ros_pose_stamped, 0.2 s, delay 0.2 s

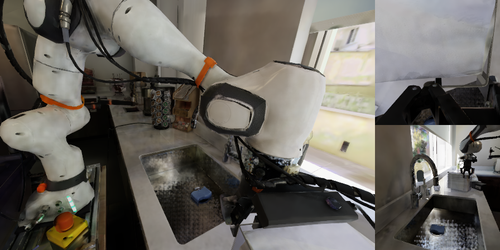R 417 -464 162, -2 3 -100, -94 35 3, 51. Camera 179 -613 490, 43 84 -33, 89 -44 5
pose: {position: {x: 0.4171, y: -0.4641, z: 0.1623}, orientation: {x: -0.571, y: 0.821, z: 0.017, w: 0.002}}
gripper: {position: 0.0506}

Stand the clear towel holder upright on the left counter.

pose: {position: {x: 0.4156, y: -0.4716, z: 0.2101}, orientation: {x: -0.570, y: 0.821, z: 0.000, w: -0.001}}
gripper: {position: 0.0102}
